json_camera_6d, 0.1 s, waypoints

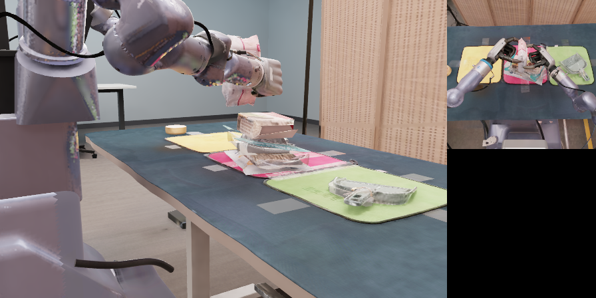R 56 -190 993, -46 -53 71, 87 -10 48, 98, tips -44 66 134, -52 153 134, -60 80 103, -62 71 73, -74 69 56. L 45 -241 1001, 49 18 -85, 87 -9 48, 78, tips 3 71 138, 16 138 151, 30 78 108, 41 74 87, 54 72 71. Camera 246, 0 -98 -20
{"right": {"position": [0.056, -0.190, 0.993], "rotation": [0.183, -0.841, -0.509, 0.870, -0.102, 0.482], "gripper": 0.098, "thumb": [-0.044, 0.066, 0.134], "index": [-0.052, 0.153, 0.134], "middle": [-0.060, 0.080, 0.103], "ring": [-0.062, 0.071, 0.073], "little": [-0.074, 0.069, 0.056]}, "left": {"position": [0.045, -0.241, 1.001], "rotation": [-0.005, 0.979, 0.201, 0.870, -0.095, 0.484], "gripper": 0.078, "thumb": [0.003, 0.071, 0.138], "index": [0.016, 0.138, 0.151], "middle": [0.030, 0.078, 0.108], "ring": [0.041, 0.074, 0.087], "little": [0.054, 0.072, 0.071]}}

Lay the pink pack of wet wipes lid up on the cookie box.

{"right": {"position": [0.053, -0.191, 0.997], "rotation": [0.179, -0.846, -0.503, 0.872, -0.101, 0.480], "gripper": 0.099, "thumb": [-0.043, 0.067, 0.133], "index": [-0.052, 0.152, 0.134], "middle": [-0.059, 0.080, 0.103], "ring": [-0.062, 0.071, 0.073], "little": [-0.074, 0.069, 0.056]}, "left": {"position": [0.044, -0.240, 1.001], "rotation": [-0.004, 0.978, 0.208, 0.872, -0.099, 0.480], "gripper": 0.032, "thumb": [0.003, 0.070, 0.138], "index": [0.015, 0.139, 0.151], "middle": [0.030, 0.078, 0.108], "ring": [0.041, 0.074, 0.087], "little": [0.054, 0.072, 0.071]}}
